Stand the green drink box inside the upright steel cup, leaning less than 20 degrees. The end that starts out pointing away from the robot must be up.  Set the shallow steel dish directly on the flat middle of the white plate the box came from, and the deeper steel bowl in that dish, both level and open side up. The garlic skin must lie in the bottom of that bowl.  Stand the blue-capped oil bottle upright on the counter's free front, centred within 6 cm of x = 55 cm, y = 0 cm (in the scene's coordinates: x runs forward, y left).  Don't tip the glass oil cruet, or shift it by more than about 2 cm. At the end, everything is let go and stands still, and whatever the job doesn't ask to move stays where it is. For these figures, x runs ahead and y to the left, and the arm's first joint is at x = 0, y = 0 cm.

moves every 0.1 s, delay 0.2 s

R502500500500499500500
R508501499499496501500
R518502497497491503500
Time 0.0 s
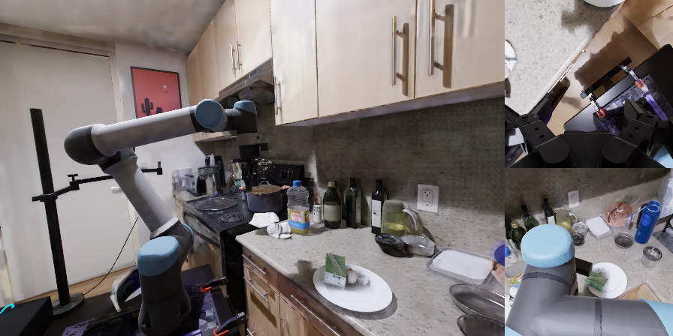C506 R502539432503600500473500404085

R529505495496485505500
R542508494494479507500
R554513493493472509500
R566519492492467511500
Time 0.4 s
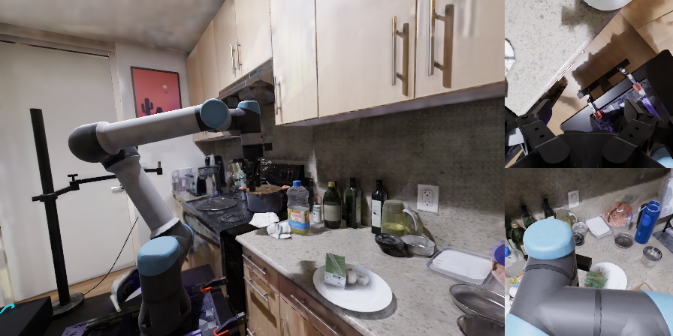C506 R506539432501600498479498402085

R575526492491462513500
R583534492491458515500
R589543493491455517500
R592552494492453519500
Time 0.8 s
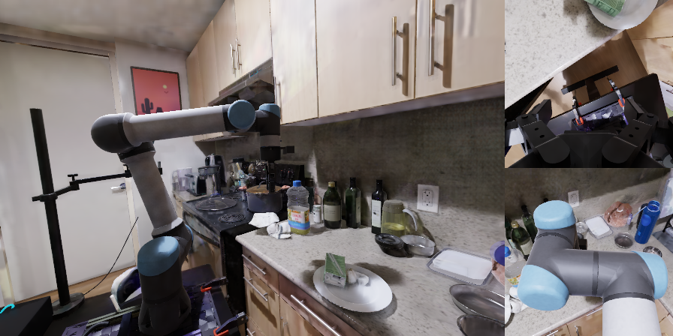C506 R521543430494599491505491400085

R593561495493452520500
R592569497493451522500
R588576498494452522500
R582581500495454523500
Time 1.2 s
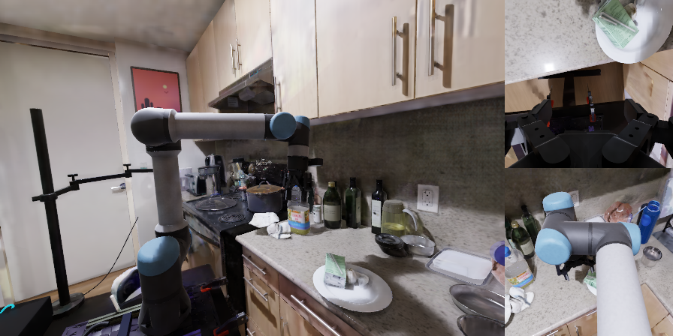C506 R543554428485597480543488410085

R575583501496456523500
R566582501497460522500
R557577502498464521500
R547570502498469518500
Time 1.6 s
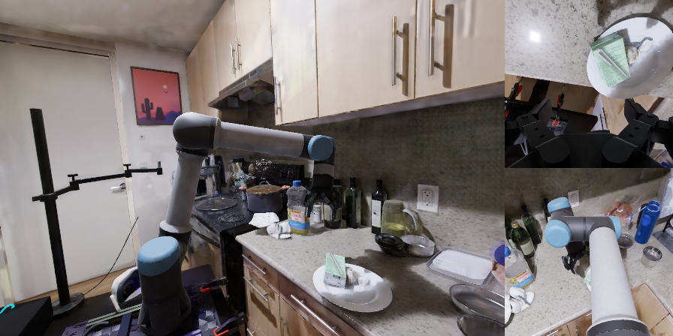C506 R563572427478592468575495434085

R536558502499475515500
R525544502499482511500
R515529502499488508500
R508518502500493505500
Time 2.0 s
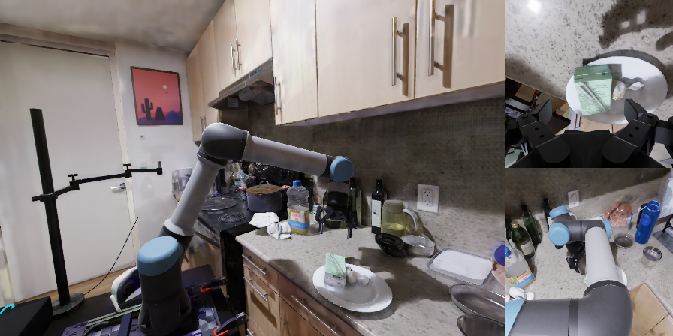C506 R575589427473588460589507456085

R504510501500496503500
R502506501
R500504501
R500503501
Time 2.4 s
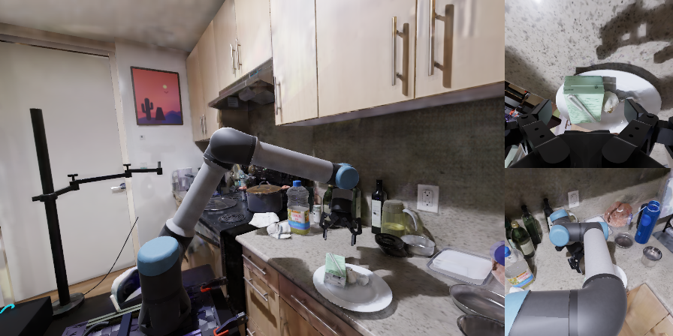C506 R578594428472586458592512463085

R499502501
hold
hold
hold
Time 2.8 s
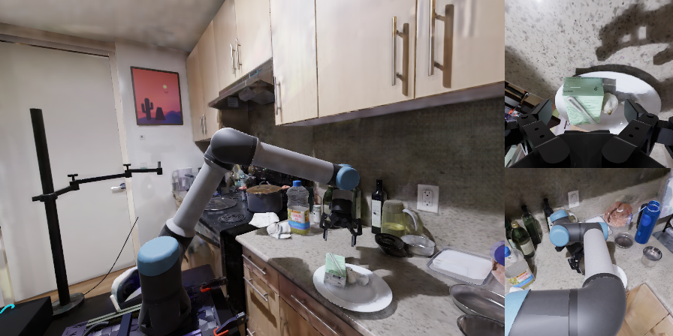C506 R578594428472586458592512464085

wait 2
R494515491500501500500
R481542475500502502500
R473556468500503502500
R476548470500503502500
R481534478
R489518486
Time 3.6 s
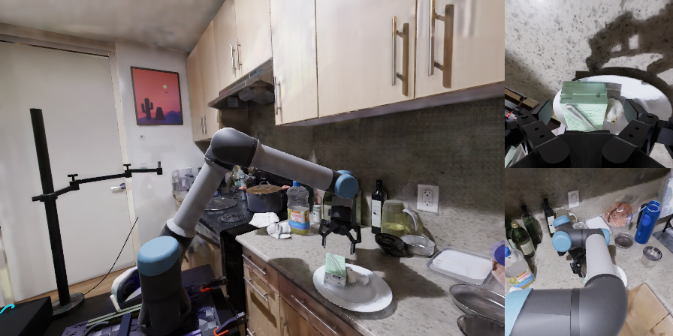C506 R575602424470586458592513463085

R494508492
R497502495
R499499497
R499498497
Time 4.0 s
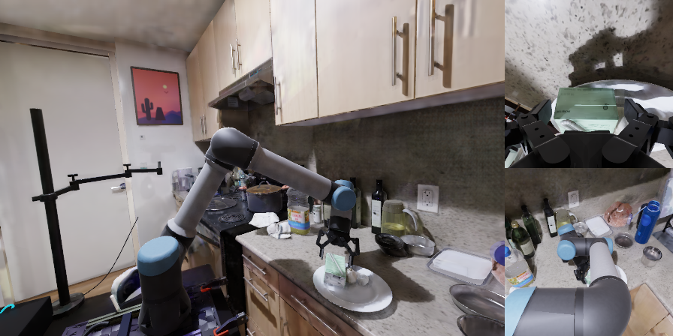C506 R571609421469585458591514462085

R500498498
hold
hold
hold
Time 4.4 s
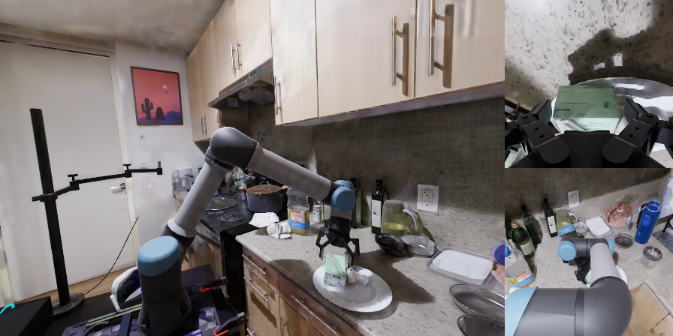C506 R571609420469586459591514461085

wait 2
R500500501500499500460
R500500501500499500460
R500500501500500500460
hold
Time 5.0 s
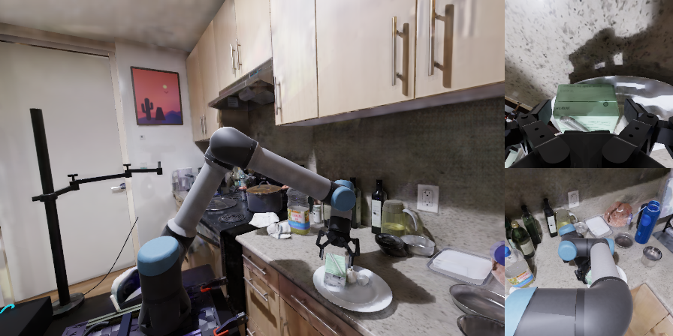C506 R571609419469586459591514461085

R500500501500500500460
R500500501500500500460
R500500501500500500460
R500500501500500500460
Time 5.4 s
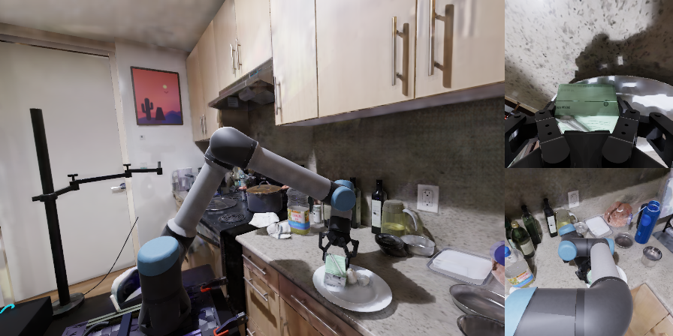C506 R571609419469586459591514461059

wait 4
R500494500
R501488500
R501484500
R501479500501502498490
R501476499502503496490
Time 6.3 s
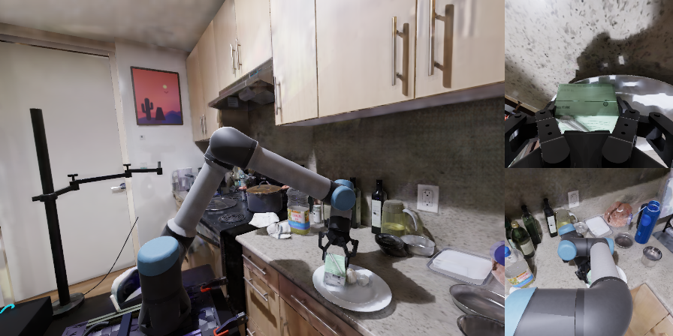C506 R571608420469586459591514461059

R501477499503504494490
R502476498505508489490
R503476496507512485490
R502481496506511487490
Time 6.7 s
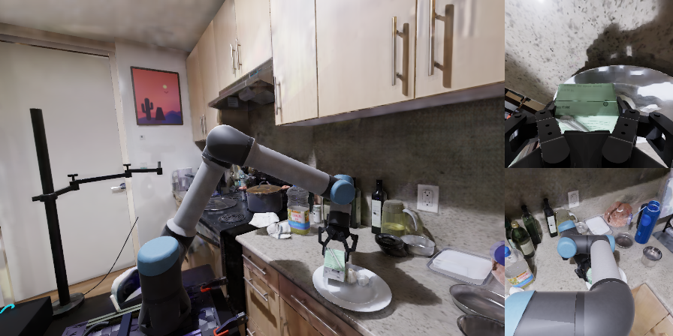C506 R571603420470587460591513460059

R502483495508513484490
R502484495509514482490
R503484495510516480490
R503484495511518478490
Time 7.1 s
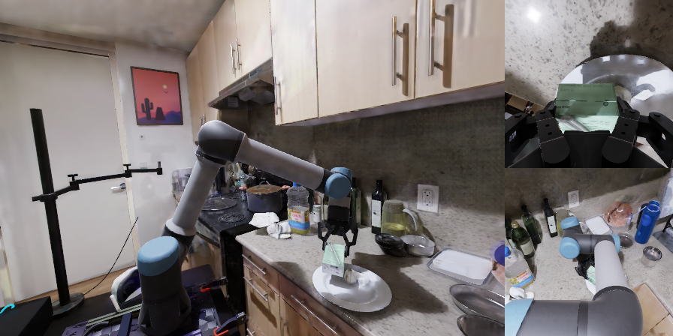C506 R572598420477592468588505452059

R503484495511519477490
R503484494511519476490
R503484494512519476490
R503484494512519475490
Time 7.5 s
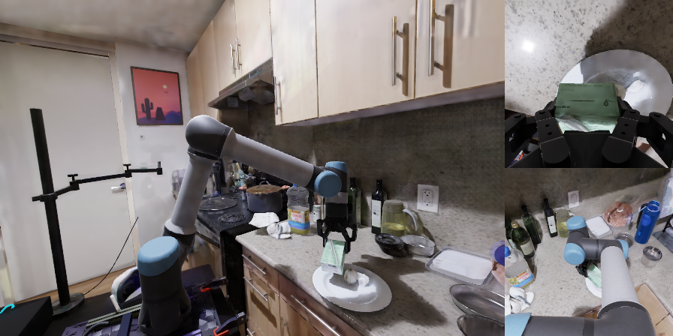C506 R573595420490597478580495441059

R503484494512519475490
R503484494512519476490
R503483494512519476490
R503483494512519476490
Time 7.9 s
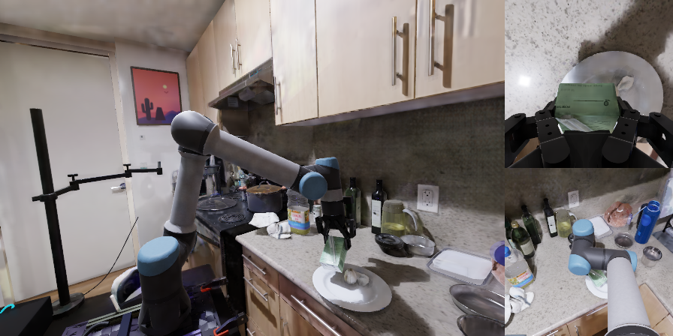C506 R574591419508599488568486428059

R503483493512520476490
R503483493512520476490
R503483493512520476490
R503483493512519476490
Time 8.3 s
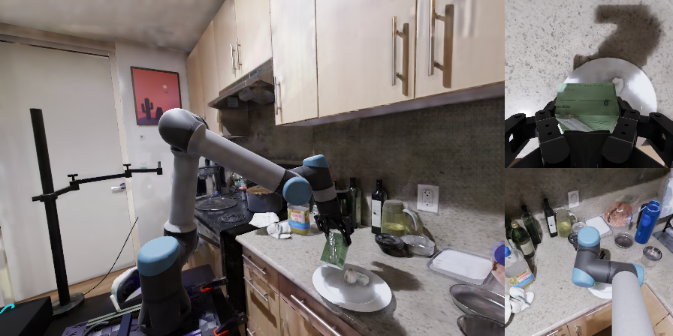C506 R575587418526596495552482417059

R503483494512519475490
R503483494512519475490
R502484494511519476490
R502484494511518477490
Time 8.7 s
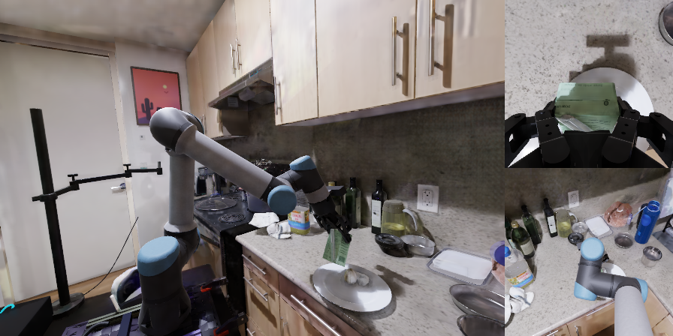C506 R576583417544590499535482408059

R501488494508514483490
R500492495506509489490
R499495496503505494490
R499498497502503497490
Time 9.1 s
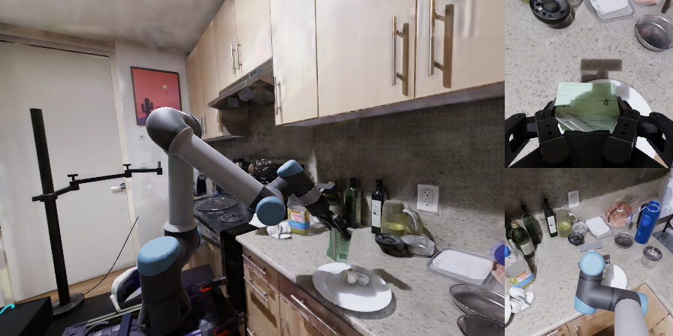C506 R577579416560580499518485403059

R499499497
R499500497
R499500497
R500500498
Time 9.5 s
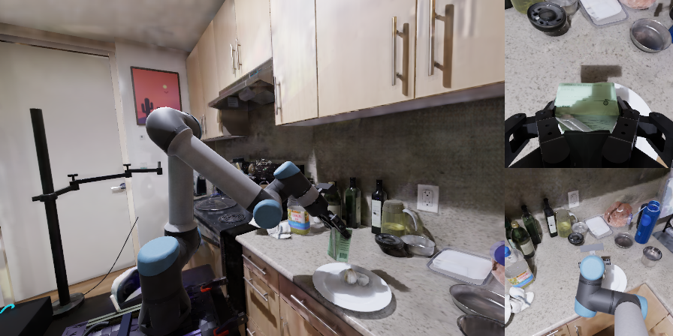C506 R577578416563578499514487402059

hold
hold
hold
hold
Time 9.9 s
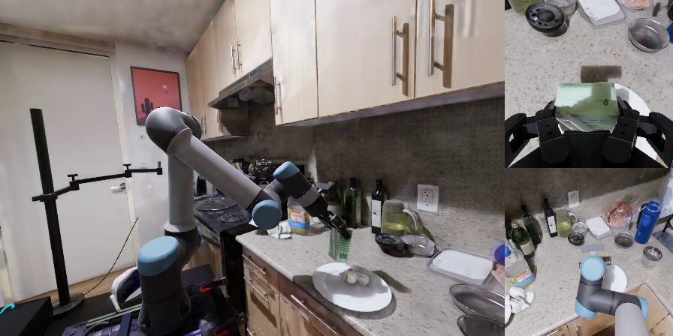C506 R577578415563578498513487402059

R513497488501501499490
R546489451504505494490
R584480396508511488490
R579482402508510489490
R562486419506508491490
R572483380507510487490
R554488404505508490490
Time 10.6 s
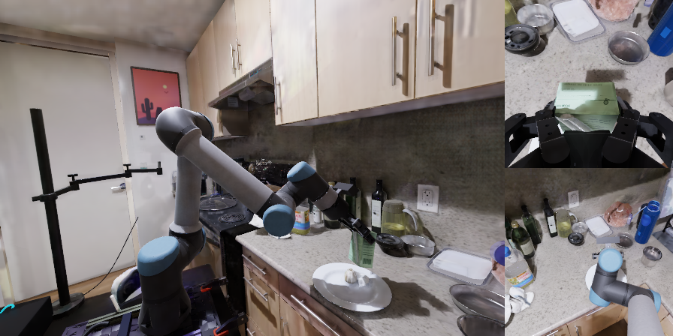C506 R591575399568573498507491401059

R565484353506511485490
R549488381504509488490
R546488355504510486490
R531491390503507489490
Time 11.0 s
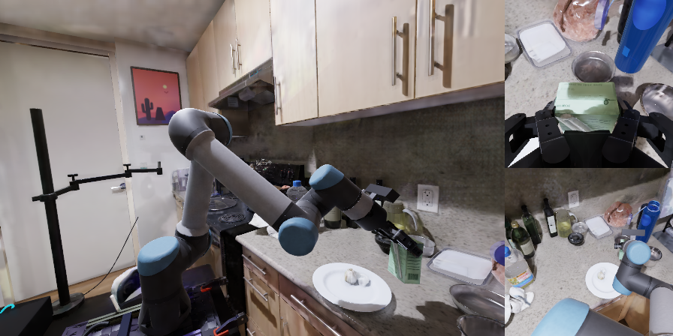C506 R605572373574567496498496400059

R523493399502507490490
R514496431501504494490
R508498455501503496490
R505499475
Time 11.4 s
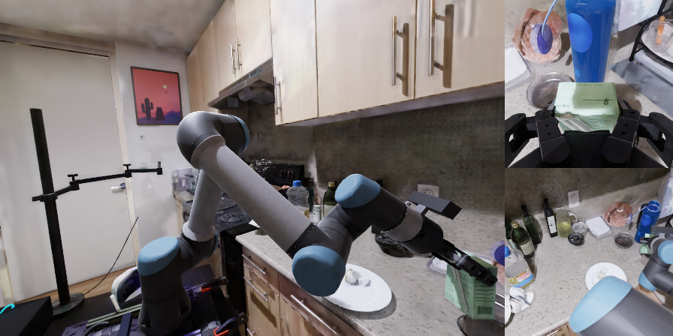C506 R614569345580560493491499400059

R503500487
R502500494
R502501497
R502501499
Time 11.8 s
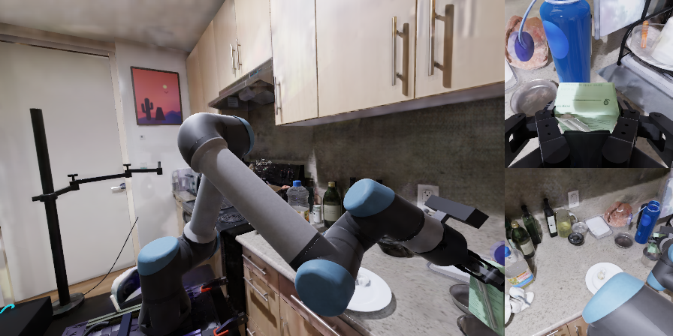C506 R615569337581558491489500401059

hold
hold
hold
hold
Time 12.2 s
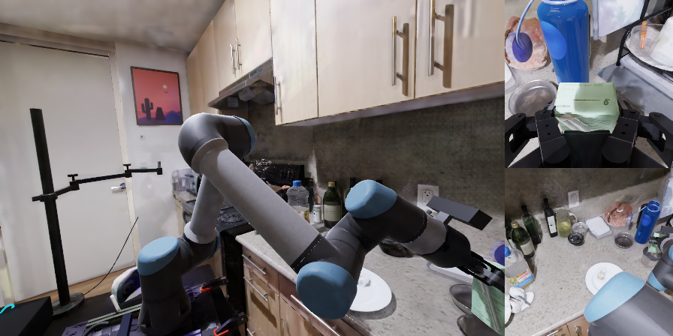C506 R615569336581557491489500401059

hold
R501515500
R501549499
R500582500
R498591502
R497575502
R497551503
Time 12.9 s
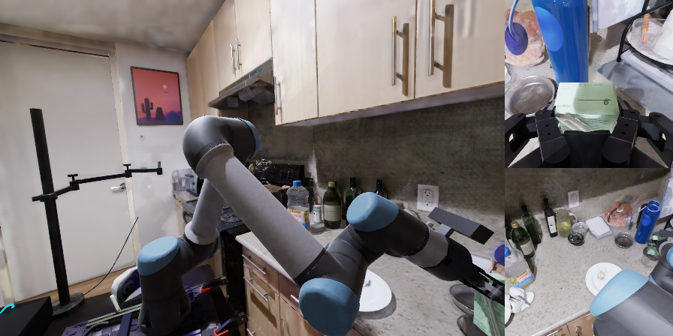C506 R616577335582557491489500401059

R497530503
R498516502
R498509502
R498505502
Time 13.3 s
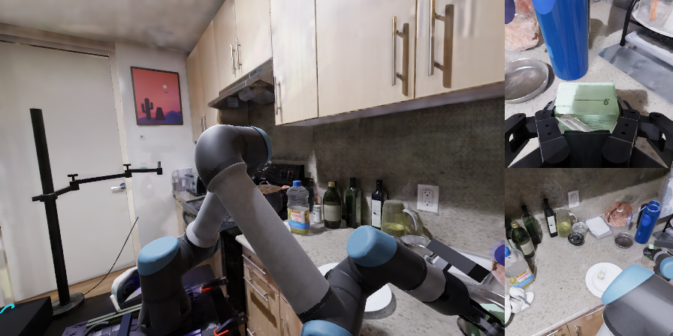C506 R616591336582557491489500401059

R499503502
R499502501
hold
hold
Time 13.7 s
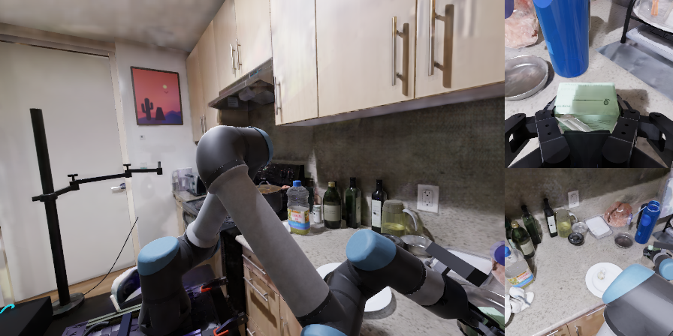C506 R615593336581557491489500401059

hold
hold
R500499500500500500515
R500499500500500500515
R500499500500500500515
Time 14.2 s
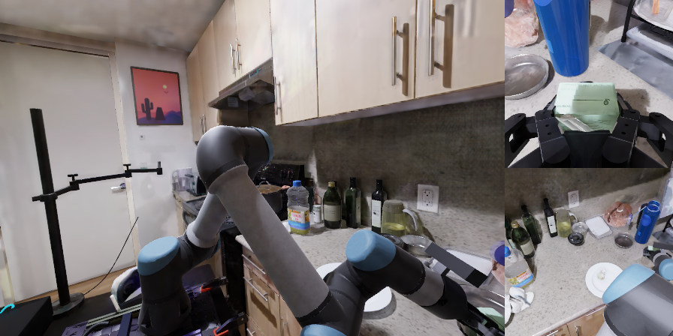C506 R615594336581558491489500401059

R500499500500500500515
R500499500500500500513
hold
hold
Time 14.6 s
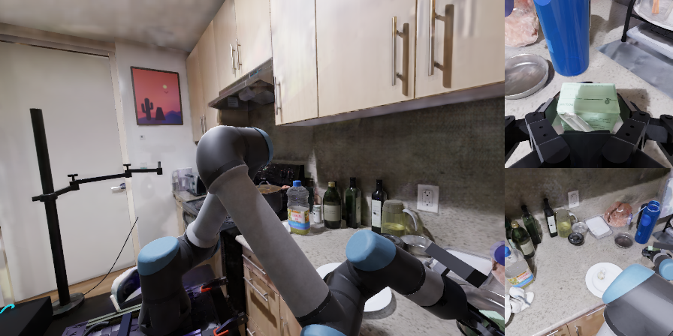C506 R615594336581558491489500401074

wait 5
R500493500
R500488500
R500484500
R499480500
R499478500
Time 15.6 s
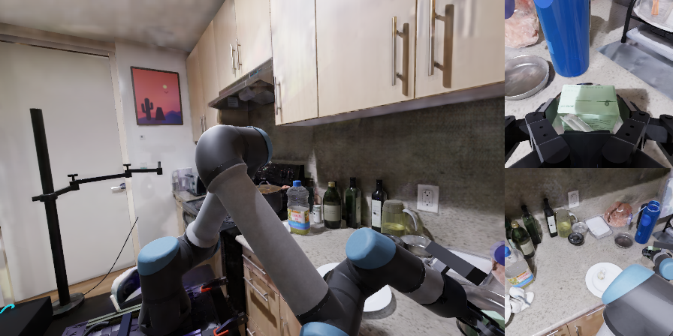C506 R615592336581558491489500401073

R498478500
R497477500
R496476499
R495477499
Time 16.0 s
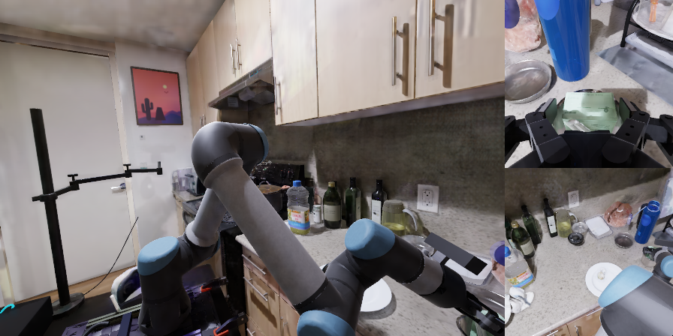C506 R615588336581558491489500401073

R495477499500500500485
R495477499500500500485
R495480499500500500485
R496486498
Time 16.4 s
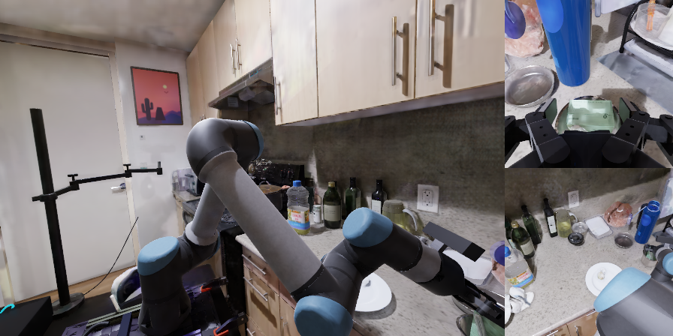C506 R614582337581558491489500401073

R497491498500500500495
R498496498
R498498498
R499500498
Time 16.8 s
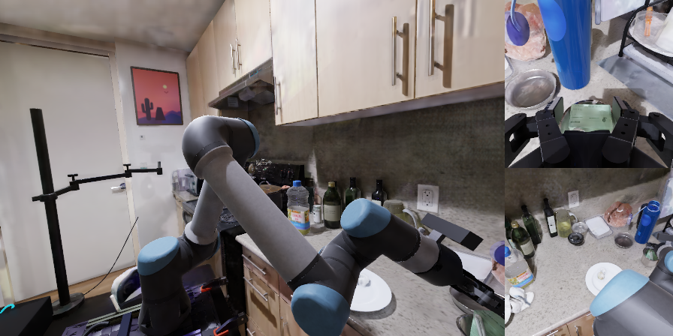C506 R613578337581558492490500401058

R499501498
R500502499
hold
hold
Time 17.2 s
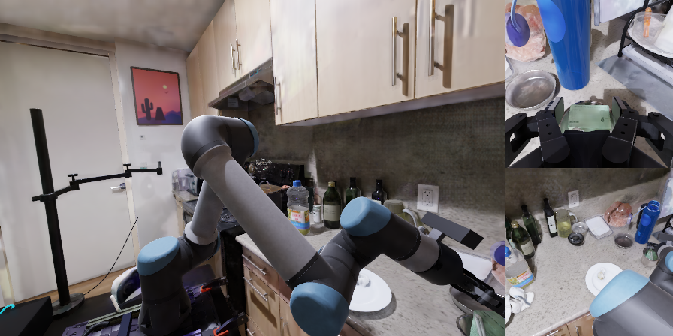C506 R613577336581558492490500401058

hold
hold
hold
hold
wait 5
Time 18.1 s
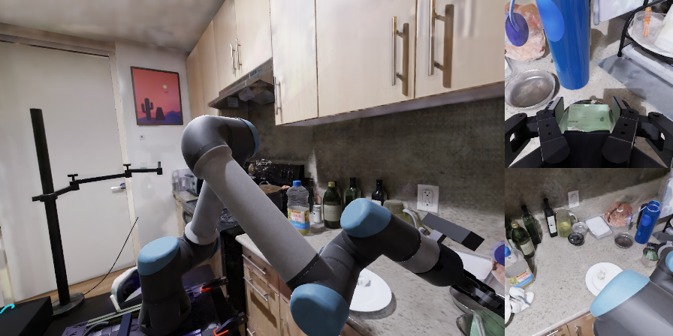C506 R613578336581558491489500401058

hold
R499502512502501502500
R493510542506502508500
R482521584511504516500
R463531627515507525500
R465527612513506522500
R443533632512508528500
R452524598508506521500
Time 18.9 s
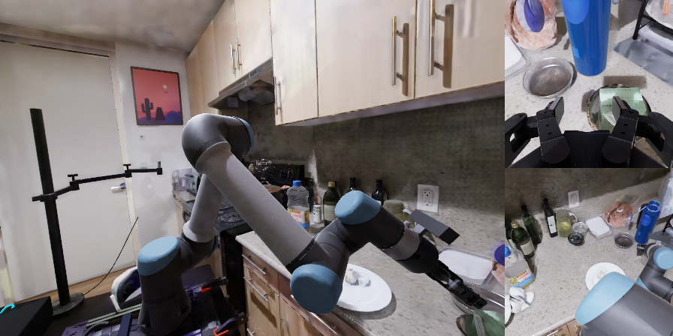C506 R610583353574567494486507401058

R431528612506507526500
R444520583503506519500
R427523591501506523500
R420522587499506523500
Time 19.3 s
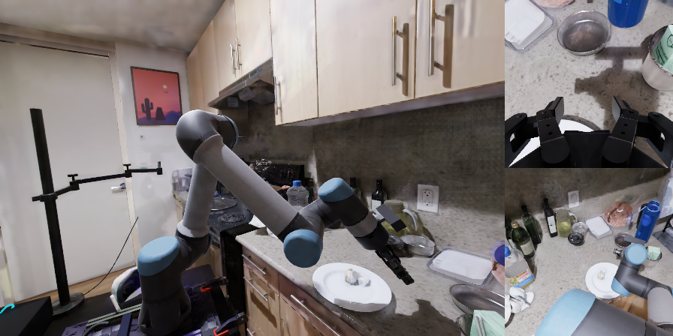C506 R598590380558581497478512403058

R425519574498505520500
R443513553498504514500
R463507532499503509500
R479502516499501504500
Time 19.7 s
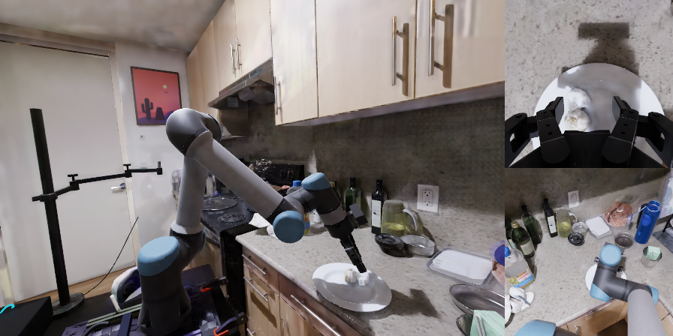C506 R581596401542590495472507404058

R490500507
R495499503
R497498501
R499498501
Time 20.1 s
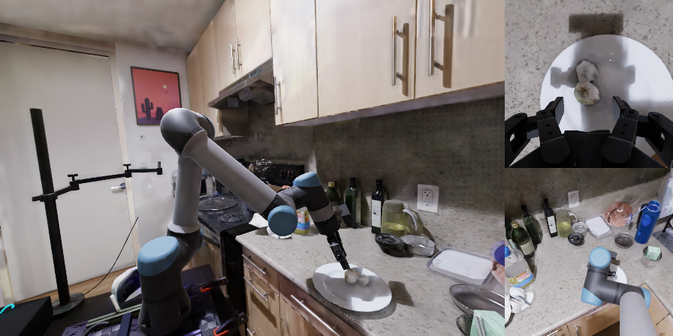C506 R574597406537593493470505405058

hold
hold
hold
hold
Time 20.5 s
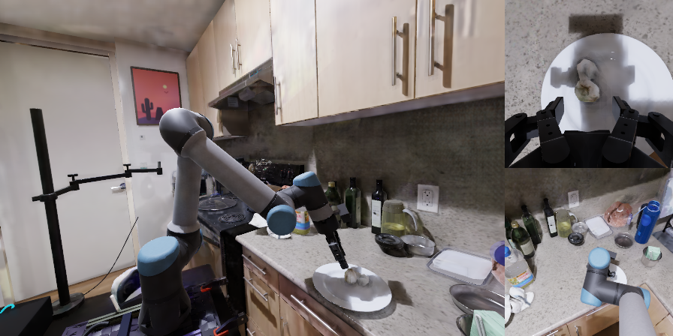C506 R573597407537593493470505405058

hold
R507514498
R518541497500501500500
R523556496
R521550497
R515537498
R509522499
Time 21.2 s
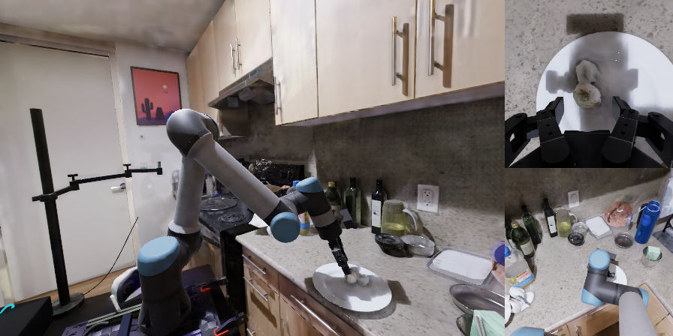C506 R576604406537593493470505405058

R505511499
R504505499
R503502499
R502501499
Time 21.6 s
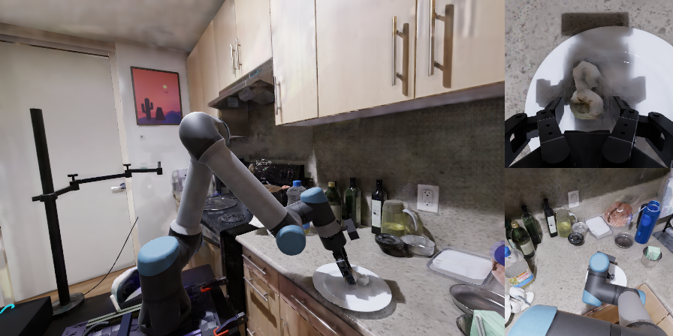C506 R578611406537593493470505405058

hold
hold
hold
hold
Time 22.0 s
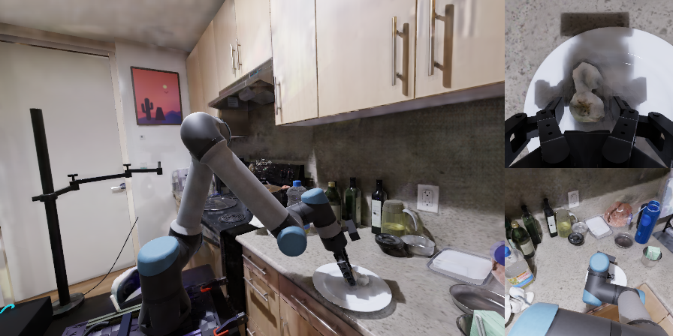C506 R579611406537593493470505405058

R500499500500501500460
R500500500500501500460
R500500500500501500460
hold
R500500501500500500460
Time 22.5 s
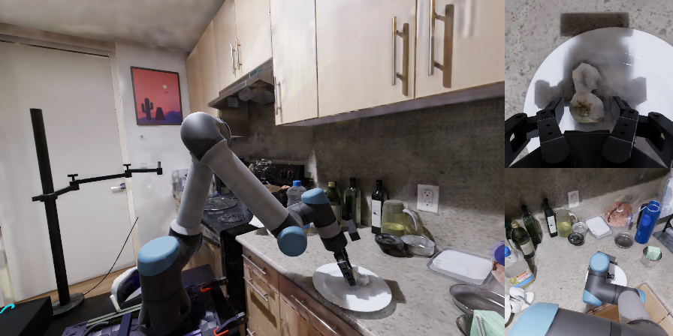C506 R579611406537592493469505405052

R499500501500500500464
R499500501500499500464
R499500501500499500464
hold
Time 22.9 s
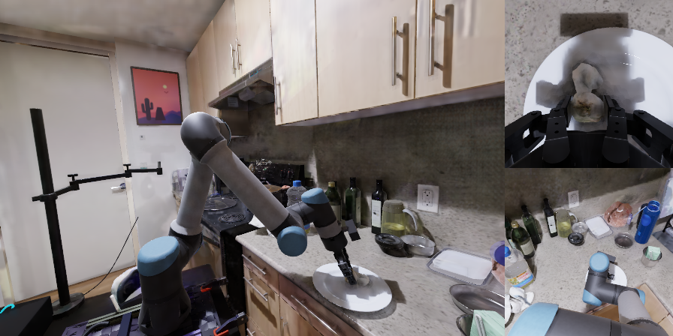C506 R579611406537592492469505405036

hold
hold
hold
R500494500
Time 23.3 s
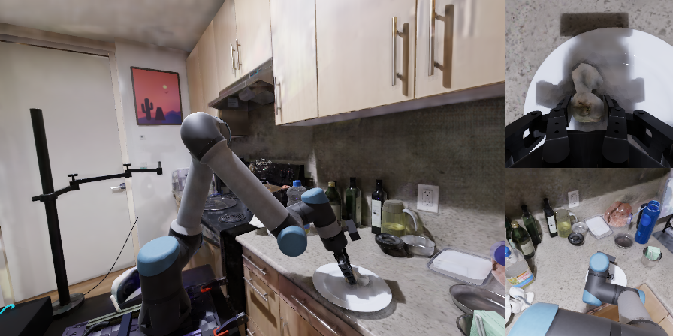C506 R579611406537592492469505405036

R500488500
R500487500
R500483499
R501479499
R502481499
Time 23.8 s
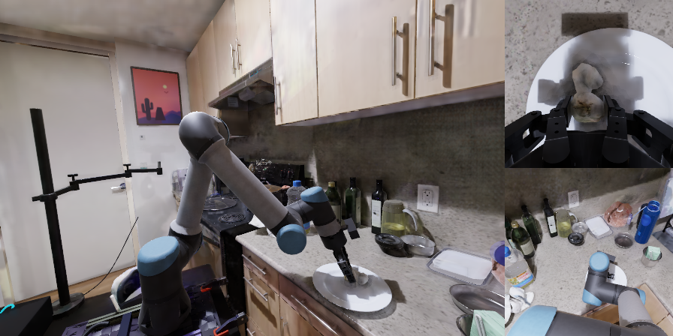C506 R579609406537593493470505405036

R502479499
R503477499
R503480499
R503485499
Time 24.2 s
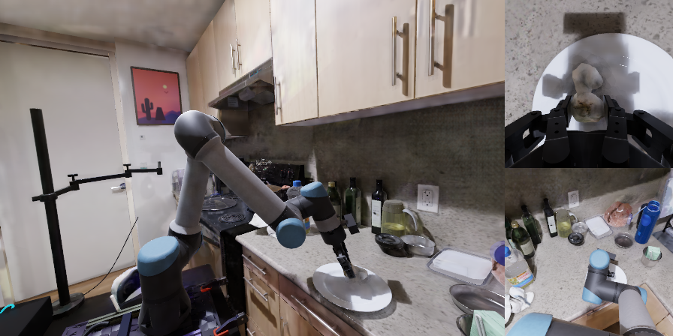C506 R578605406537593493470505405036

R502490499
R502493499
R502495499
R502496499
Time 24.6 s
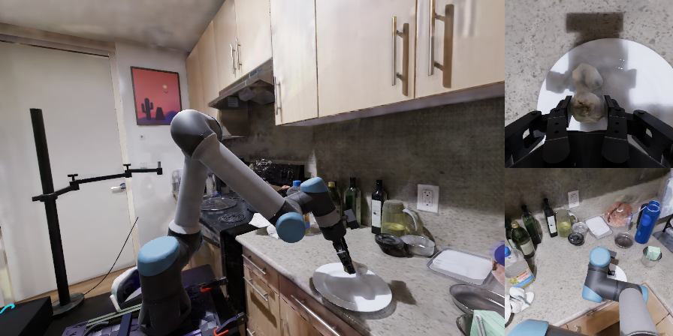C506 R579602406537593493470505405036

R502497499
R502498499
hold
hold
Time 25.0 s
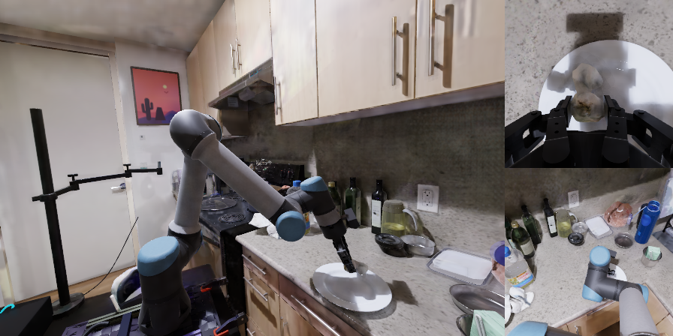C506 R579601406537593493470505405036

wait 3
R503501500
R513499502500498501490
R527497505501495501490
R545494510501491501490
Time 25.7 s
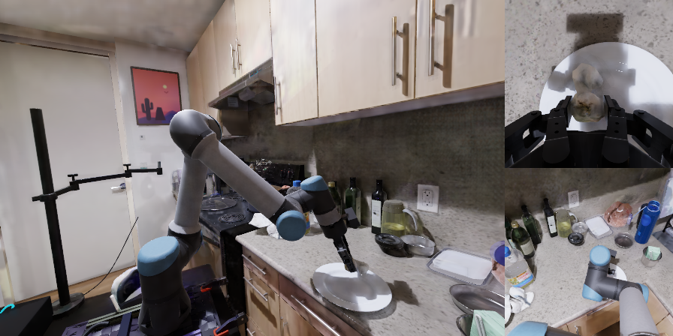C506 R579601406538592493469505405036

R563492515501488502490
R579490521501484502490
R592489527501481502490
R600489532502478501490
